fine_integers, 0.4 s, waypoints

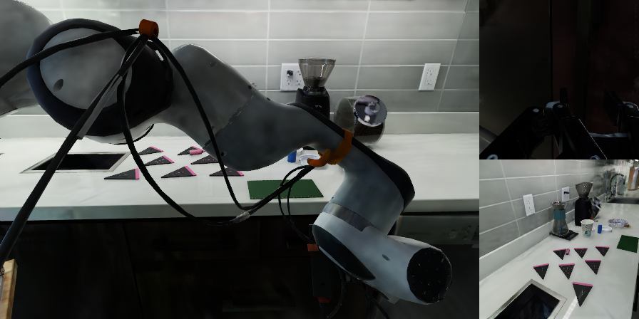R 759 -126 -107, 45 69 -57, 32 47 82, 42. Camera 261 -426 351, 53 76 -38, 82 -58 0
75923,-12636,-10653,7373,24673,12952,4217

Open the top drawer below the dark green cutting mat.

77058,-11200,-12161,7424,24672,12801,4168
